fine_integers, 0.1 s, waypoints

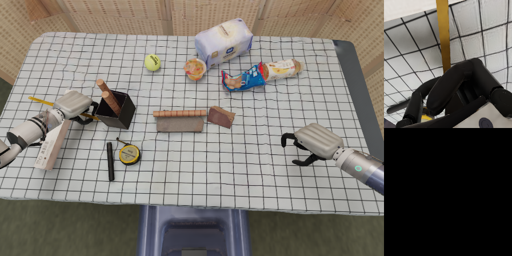R 302 -293 120, -22 46 -86, 90 43 0, 46, tips -9 86 126, -20 126 145, -22 77 84, -37 81 73, -51 82 59. L 455 386 39, -10 -27 -96, 94 -35 0, 11, tips -5 95 115, 16 109 142, 16 79 82, 31 83 70, 47 86 60. Camera 142 7 739, 36 1 -93, 1 -100 -1
30175,-29271,11997,-14181,-22589,-3867,4551,-860,8644,12574,-2019,12582,14538,-2162,7690,8449,-3724,8149,7310,-5101,8172,5881,45490,38587,3927,24204,16888,-3615,1083,-497,9500,11524,1606,10897,14217,1596,7930,8172,3141,8345,7028,4712,8643,5978

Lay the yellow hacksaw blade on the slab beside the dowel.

30169,-29332,11919,-14171,-22585,-3870,5012,-833,8763,12435,-2019,12579,14538,-2162,7690,8449,-3724,8149,7310,-5100,8173,5879,45290,38585,5927,24146,16839,-3720,345,-495,9496,11533,1610,10998,14265,1596,7931,8171,3140,8345,7025,4711,8643,5977
